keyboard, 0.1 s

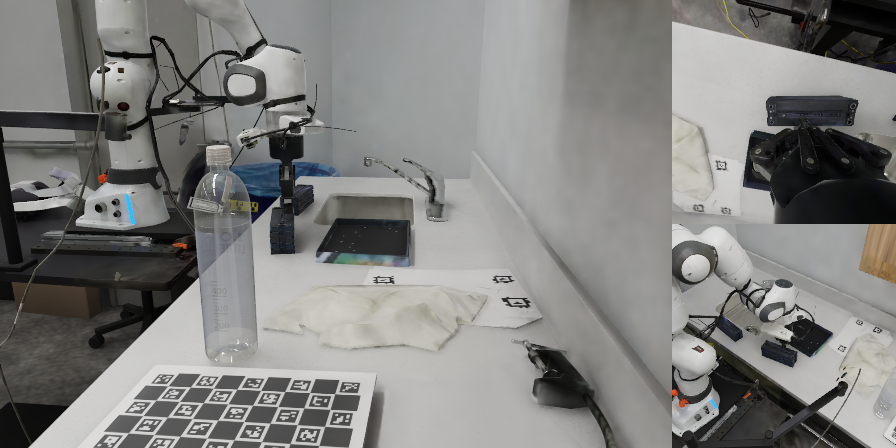R -110 301 1165, -2 100 -1, -7 1 100, 3. Camera 387, 0 28 96, 100 1 0

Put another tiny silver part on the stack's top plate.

> f3 x3
